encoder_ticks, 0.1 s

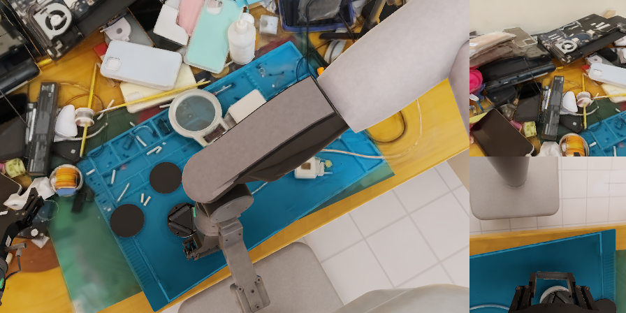R joints 100 13 -120 -107 10 0 50, 253 58 62, -10 19 -98, 7 98 18, 42. L joints 8 19 -19 -118 3 54 -41, 469 323 126, 79 -20 -58, -26 -97 -3, 70. Camera 158 52 810, 29 -15 -95, -45 -89 0
3182,2201,683,828,2160,2043,2619,42,2133,2262,1829,710,2081,2665,1585,70

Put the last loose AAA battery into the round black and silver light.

3183,2221,677,863,2301,2193,2554,39,2133,2262,1829,710,2081,2665,1585,70
